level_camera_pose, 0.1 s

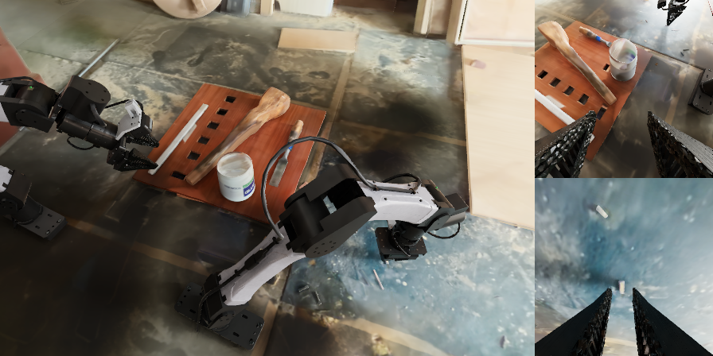R 300 751 322, -1 100 0, 100 1 -1, 30. L -277 569 502, 70 71 11, 15 0 -99, 70. Camera 776, 0 80 60, 100 1 0
R575688330499600500600501499030 L431642376570571511515500401070

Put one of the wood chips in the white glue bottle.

R575692330499600500600501501030
